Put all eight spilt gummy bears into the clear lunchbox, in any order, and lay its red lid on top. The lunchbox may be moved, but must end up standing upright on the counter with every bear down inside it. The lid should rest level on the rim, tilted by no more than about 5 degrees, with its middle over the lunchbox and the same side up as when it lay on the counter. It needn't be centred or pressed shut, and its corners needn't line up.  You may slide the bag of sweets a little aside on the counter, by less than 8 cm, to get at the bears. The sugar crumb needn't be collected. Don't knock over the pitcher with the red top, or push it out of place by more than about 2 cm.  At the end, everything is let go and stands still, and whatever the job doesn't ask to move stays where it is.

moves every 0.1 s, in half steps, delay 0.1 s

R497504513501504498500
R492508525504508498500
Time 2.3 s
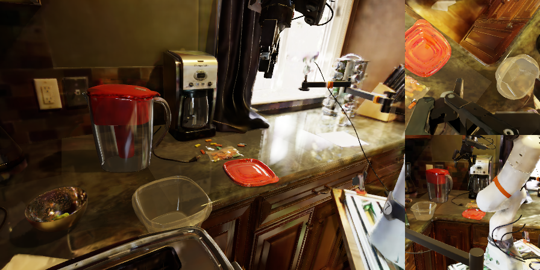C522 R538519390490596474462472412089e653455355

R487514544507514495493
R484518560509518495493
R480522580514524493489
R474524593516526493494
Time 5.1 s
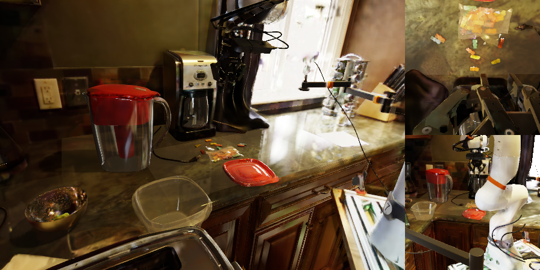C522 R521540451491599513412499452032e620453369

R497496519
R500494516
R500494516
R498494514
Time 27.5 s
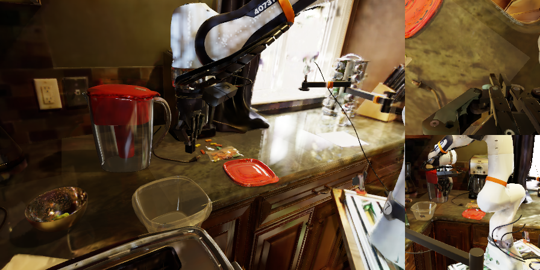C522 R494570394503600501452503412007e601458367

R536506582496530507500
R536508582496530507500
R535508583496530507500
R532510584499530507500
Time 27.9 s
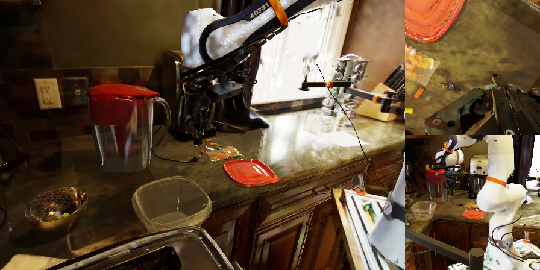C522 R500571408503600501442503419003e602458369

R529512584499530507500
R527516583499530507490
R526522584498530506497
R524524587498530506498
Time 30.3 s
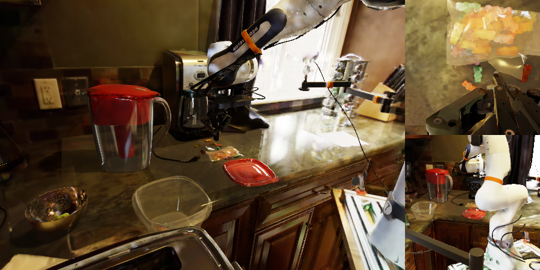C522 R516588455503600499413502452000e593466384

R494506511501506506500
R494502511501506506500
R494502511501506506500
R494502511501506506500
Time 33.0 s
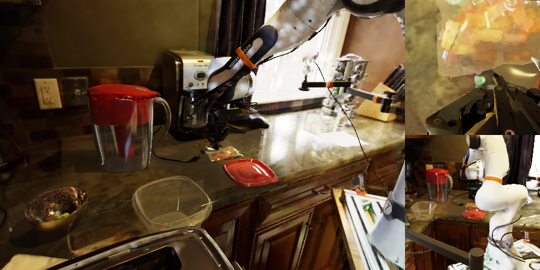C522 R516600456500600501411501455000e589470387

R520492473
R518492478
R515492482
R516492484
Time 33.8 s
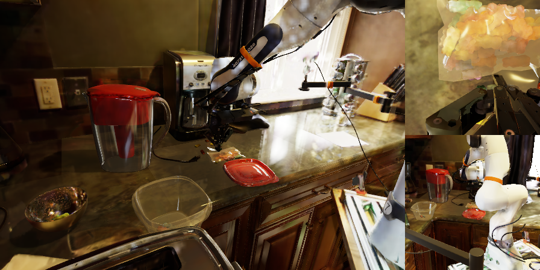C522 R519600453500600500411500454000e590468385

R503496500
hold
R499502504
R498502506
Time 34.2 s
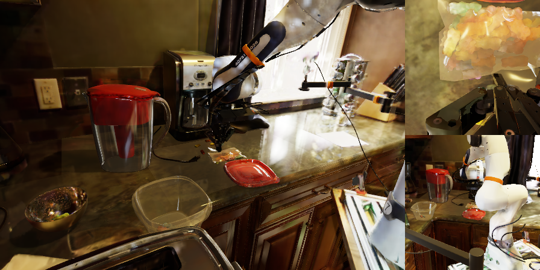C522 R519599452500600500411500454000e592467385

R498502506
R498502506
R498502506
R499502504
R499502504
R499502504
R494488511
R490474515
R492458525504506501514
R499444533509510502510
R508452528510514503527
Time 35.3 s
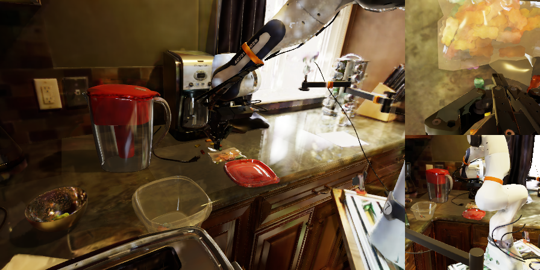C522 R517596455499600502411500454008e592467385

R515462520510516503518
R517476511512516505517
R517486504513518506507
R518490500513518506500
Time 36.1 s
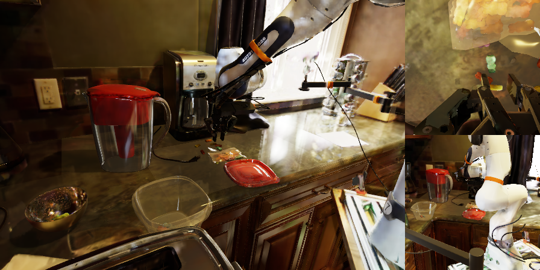C522 R519591461496599513407501462031e595464383

R509492489
R507494488
R506494489
R504494493
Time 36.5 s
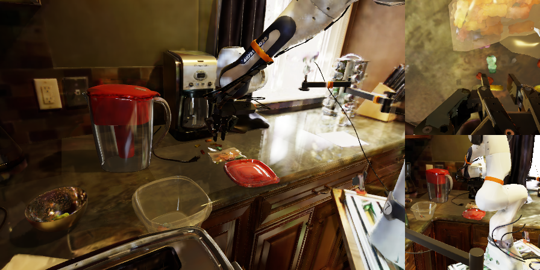C522 R520590460495599513407501464031e596464382

R503496497
hold
hold
hold
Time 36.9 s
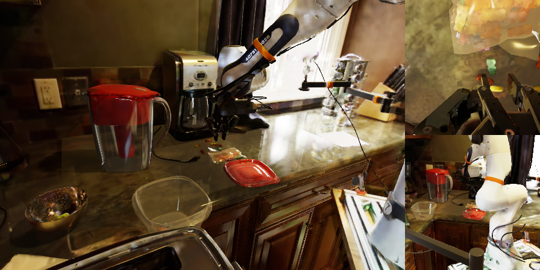C522 R520589459495599513406500465031e597463382

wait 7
R501518498
R501532496
R502542494500498500500
R501544493
R499534494
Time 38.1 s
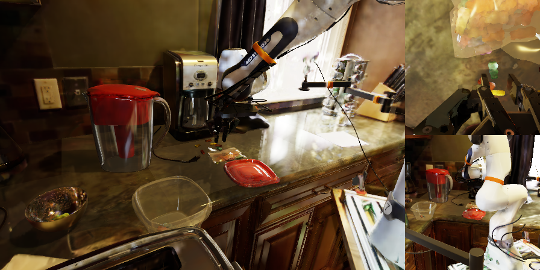C522 R521592459495599514406501465031e596464382

R498528496
R497522497
R497522497
R495522496
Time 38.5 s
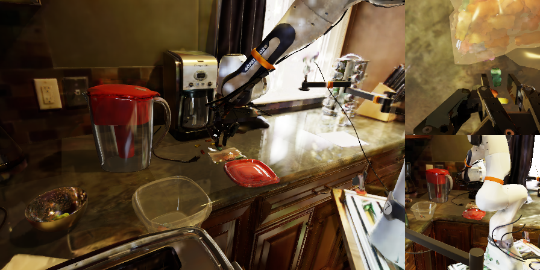C522 R521596459496599514407501464031e594465383

R495524496
R495524496
R495520496
R494514495
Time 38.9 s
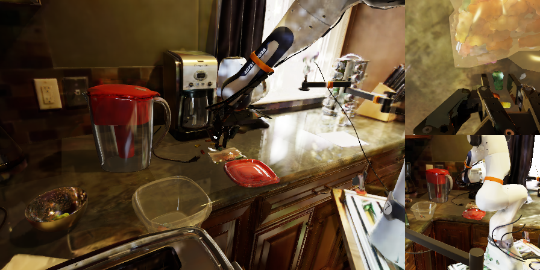C522 R521598459496599515407502464031e593466383

R494510495
R494506495
R494506495
R494506495
R494506495
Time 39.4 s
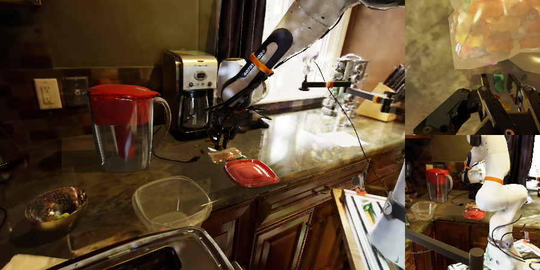C522 R521599459496599515407502464031e592466383

R496506499
R499504502
R500502503
R501500506
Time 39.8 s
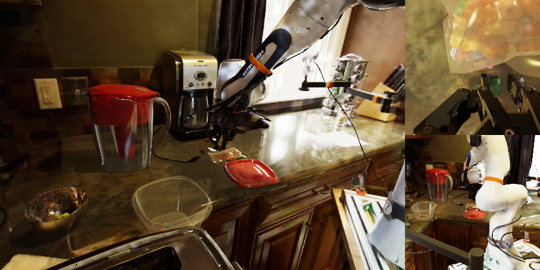C522 R521600458495599513407500464031e592466384

hold
hold
hold
hold
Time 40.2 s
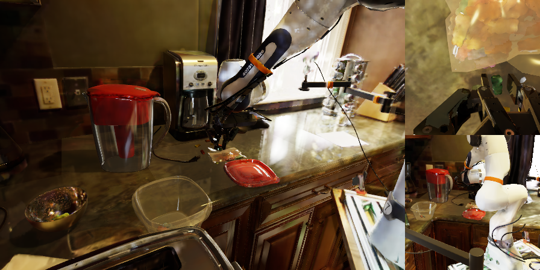C522 R521600459495599513407500464031e592466384

hold
R497500500500500500470
R498500499500500500470
R500500500498500499473
R503500500498500499483
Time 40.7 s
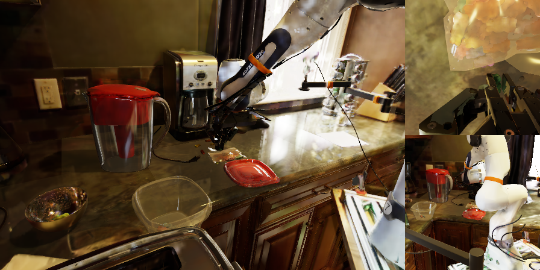C522 R520600459495599513407500464014e592466384

R503500500498500499490
R503500500498500499490
R503500500498500499490
hold
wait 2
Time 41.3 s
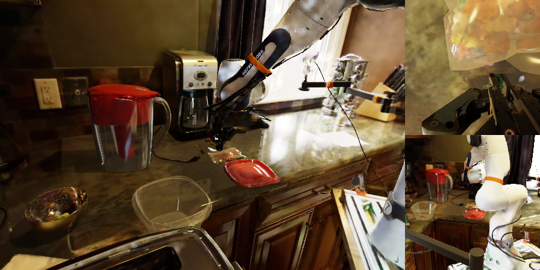C522 R520600459495599513407500464010e592466384

hold
hold
hold
hold
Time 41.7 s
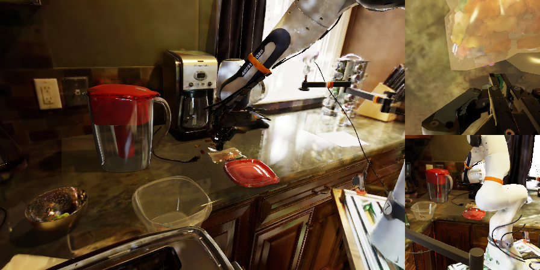C522 R521600459495599513407500464010e592466384

hold
R500486497
R500474497
R500454497
R500434497
R497412485502496501490
R493398474502494501490
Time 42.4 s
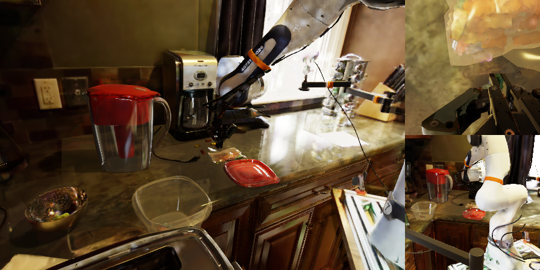C522 R520596459496599512407500464010e593465383

R487400453501488498490
R483408436503484497490
R477426421503480497490
R474440413503478497490
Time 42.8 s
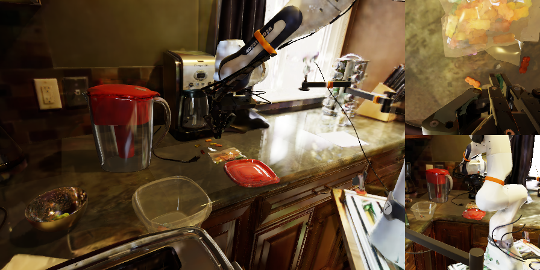C522 R517584453495599510409500459010e599461379

R475456409504478495490
R476468407502478494490
R477474406502478494490
R476478407503478497490
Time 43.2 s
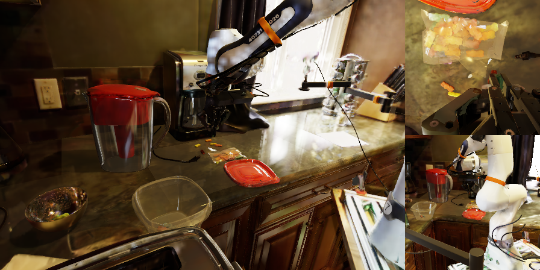C522 R510578440496600508414501448010e601459375

R477478408503478497490
R479478410503476497490
R479478410503476497490
R478476411503476497490
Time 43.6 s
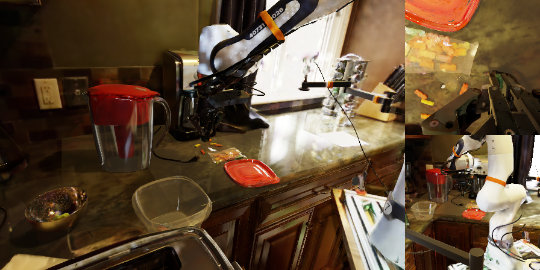C522 R504577426497600506421501439010e602458372

R476476413504476498490
R475476414504474498490
R475476414504474498490
R474476416504474495490
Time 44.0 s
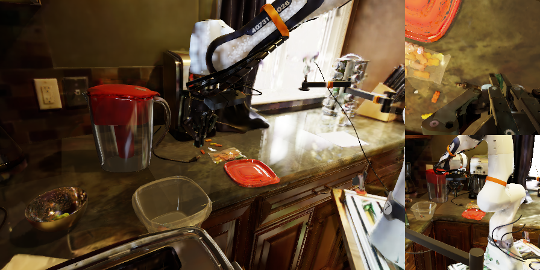C522 R499575412497600504429501430010e602458370

R474474416503476497490
R473474417504476498490
R473476417504476498490
R474478416504476498490
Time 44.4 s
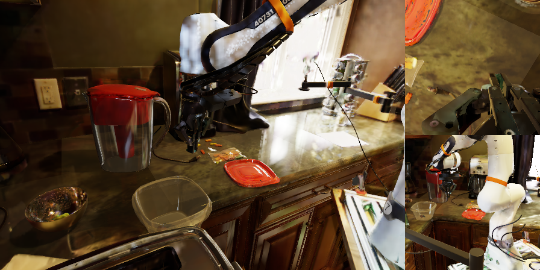C522 R494573398498600503438501422010e601458367

R474480416504476498490
R475482414504476498490
R477484416501476498490
R479486415501476498490
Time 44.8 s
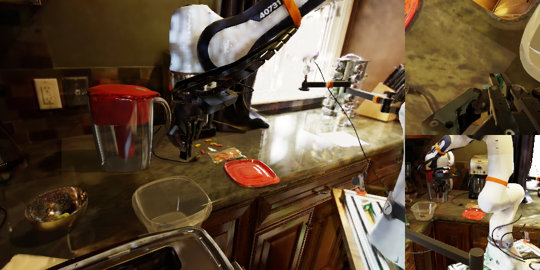C522 R491571386499600502447501415010e601458365

R484488413501476498490
R486490410501476498490
R493494408501478498490
R499498408500478500490
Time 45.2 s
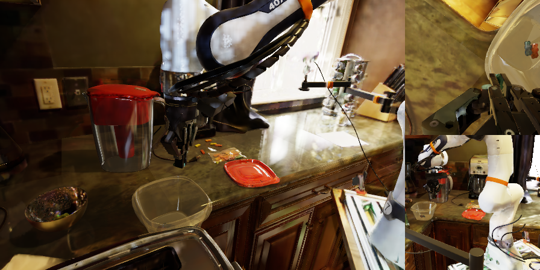C522 R489569370500600501459501409010e600458362

R503512412500480500490
R508526415500480500490
R509552430500484500490
R509574445499488502490
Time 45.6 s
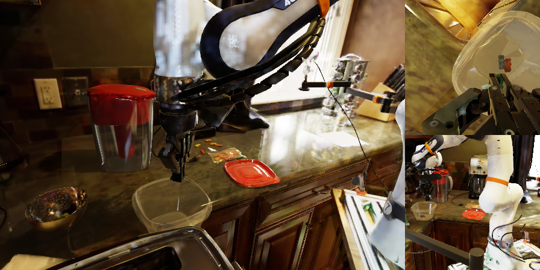C522 R489571356501600500469500405010e599458360

R503584468500492503490
R497584485501496506490
R494574495501498506490
R494548498502500507490
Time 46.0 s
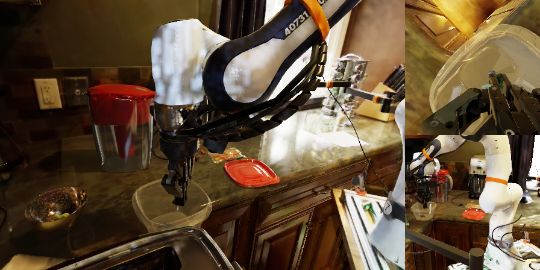C522 R491582351503600499473500404010e595460359

R494536501502500507490
R494528501504500508490
R494526501504500508490
R496526502504500508490
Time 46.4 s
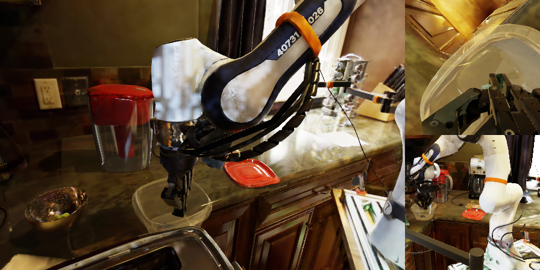C522 R491588350503600498473499404010e592462360

R496526502505500507490
R495524503503500505490
R495524503505500507490
R493522505505500507490
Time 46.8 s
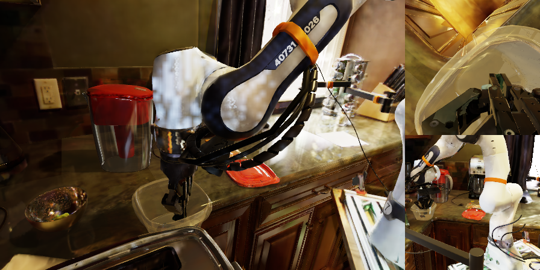C522 R491591350503600498473499404010e590463360

R493518505505500507490
R495512506505500507514
R495506506505500507511
R495502506505500507511
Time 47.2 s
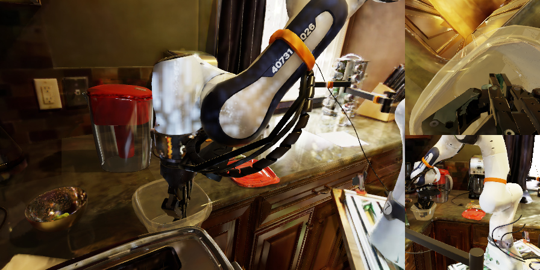C522 R491594350503600498473499404015e589463360

R495500506505500507500
R495500506505500507500
R498502506505500507500
R501502506505500504500
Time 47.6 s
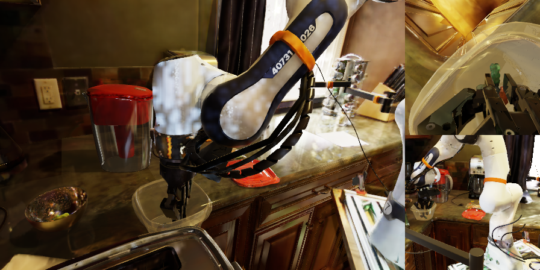C522 R490594350502600498474499404021e589464360

R503500503
R503496500
R501494498
R503494500
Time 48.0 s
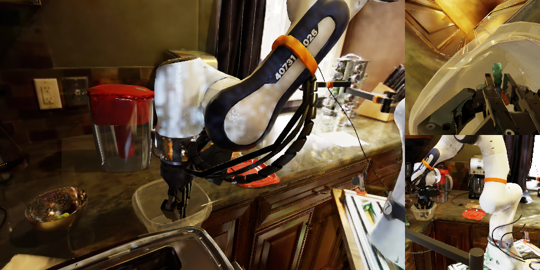C522 R490595350501600500474500403021e589464359

R502494501
R503496503
R503496503
hold
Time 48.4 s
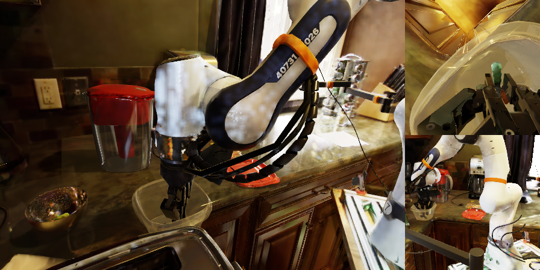C522 R490594350500600500474500404021e589463359

hold
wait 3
R500486500
R500472500
R501452498
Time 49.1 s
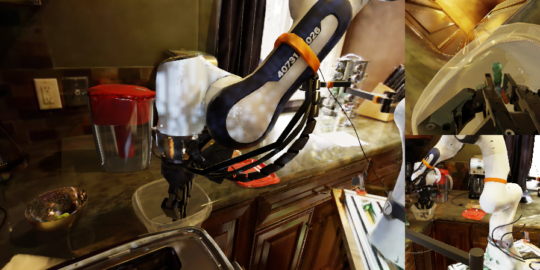C522 R490593351500600500474500404021e590463359

R503436500
R503418500
R502404501
R503404515498502499500
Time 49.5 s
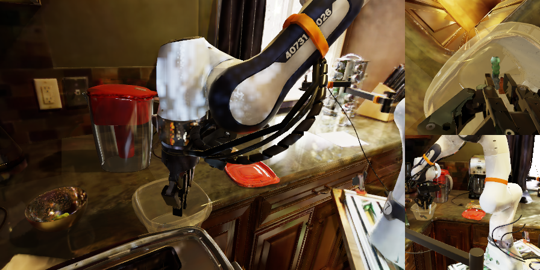C522 R490585351499600501474501404021e594460359

R504406529497504497500
R508426553497508497500
R508444572495510496500
R509468583494510498507
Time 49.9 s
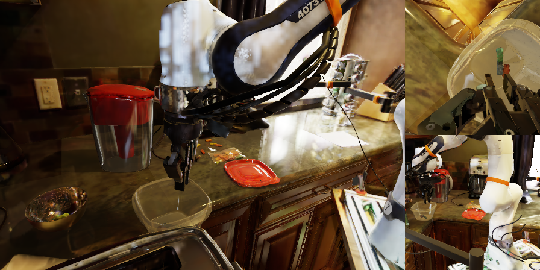C522 R491572357499600503470502405021e601457360

R508482587493510496507
R508494587493510496508
R509500586493508496500
R511502584493508496505
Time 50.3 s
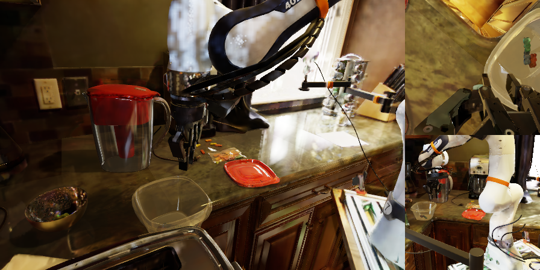C522 R493569372499600503463503407030e604456362

R509504583493508499500
R509504583493510499500
R509506583493510499500
R509508583493510499500
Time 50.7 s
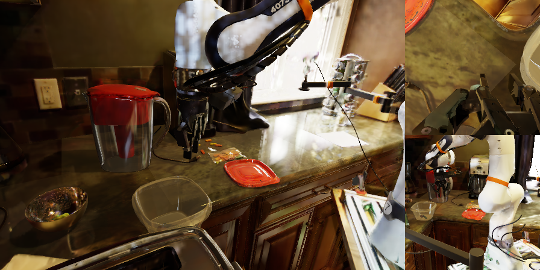C522 R495569386500600503457503410034e604456364

R508510584493510499500
R505514585493508499505
R504518586493508499505
R500520588493510499505
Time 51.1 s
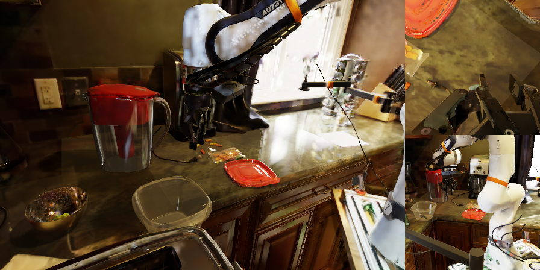C522 R499569400500600503451503413037e605457367

R495522590493510502500
R493524590493510502500
R491526592493510502500
R489528595495510503500
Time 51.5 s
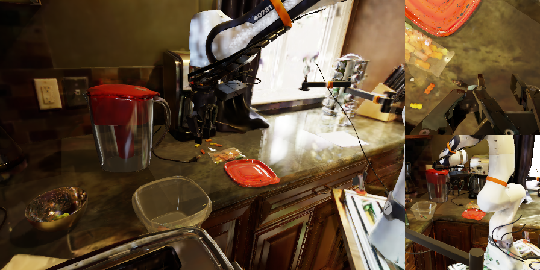C522 R503571414501600502445503416040e604457370

R486530595495510503500
R486534595495508503500
R486536595495508503500
R483542595495508503500
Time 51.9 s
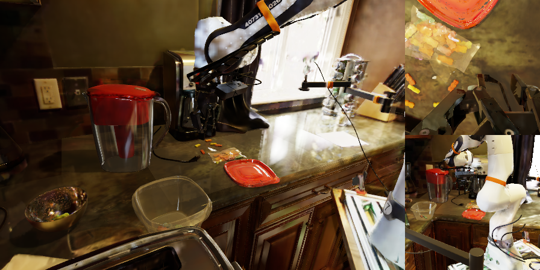C522 R505574428501600502440502420040e601459373

R482546597497508503500
R477538569497504503500
R472542562497504503500
R470544555496502505500
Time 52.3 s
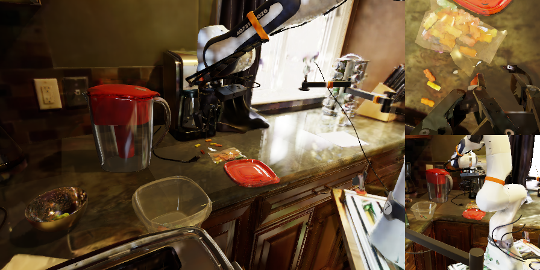C522 R507577439502600502435502424040e597461377

R471544554496502505500
R473538545
R471538538
R469536528
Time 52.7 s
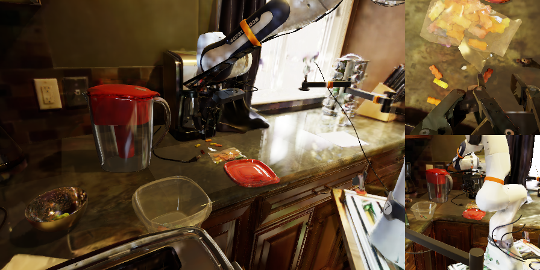C522 R507582446502600501433502426040e593464380

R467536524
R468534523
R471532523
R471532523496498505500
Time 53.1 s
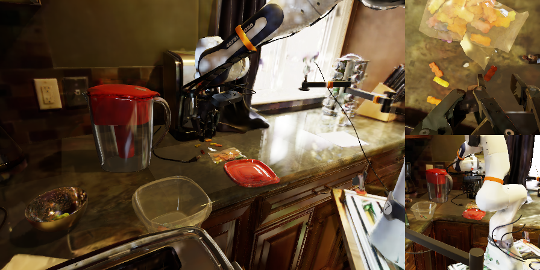C522 R506585448502600501433502426040e591466381

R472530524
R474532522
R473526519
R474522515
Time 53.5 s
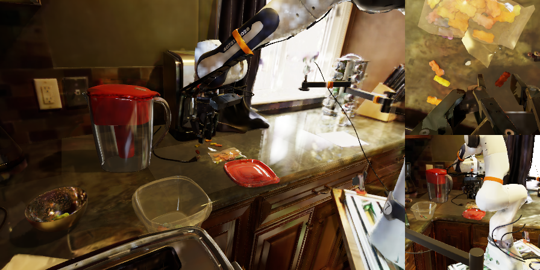C522 R505588450502600501433502426040e589468383

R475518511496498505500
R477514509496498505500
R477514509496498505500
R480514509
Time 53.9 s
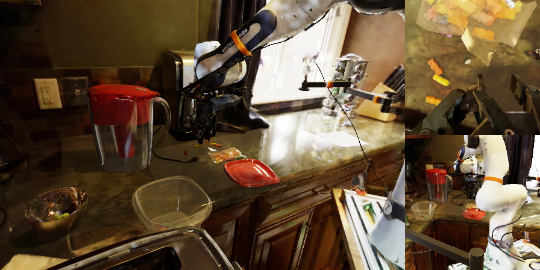C522 R504588450501600501433501426040e588469383

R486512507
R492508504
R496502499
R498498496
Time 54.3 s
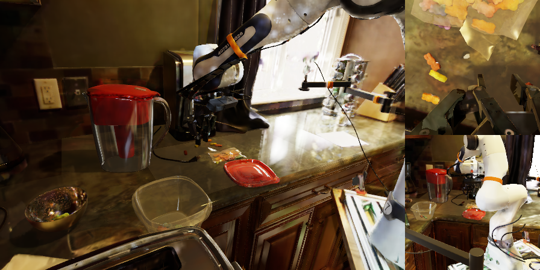C522 R502591452500600500433500426040e586471385

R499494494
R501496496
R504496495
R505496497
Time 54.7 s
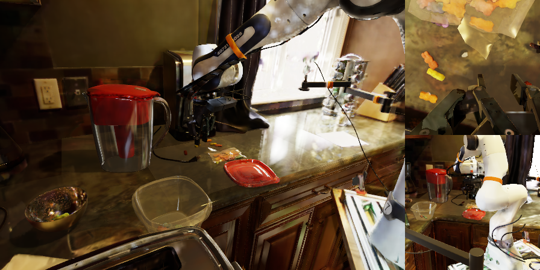C522 R502590452500600500433500425040e585471385

R505496497
R505496497
R505496497
R505496497
R501496496500492500500
R497498495500484503500
R491498492500474503500
R488500493499466504500
R484500494501458506500
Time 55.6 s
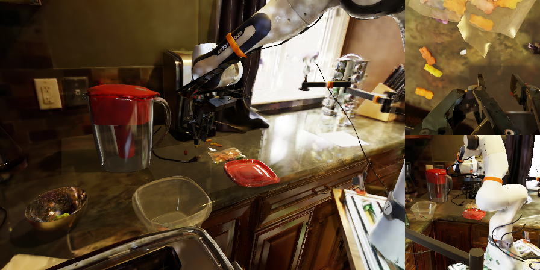C522 R501590451499600499439499421040e586471385

R478500495499452507500
R474500497501448508500
R471500497501446508500
R470500498502446510506
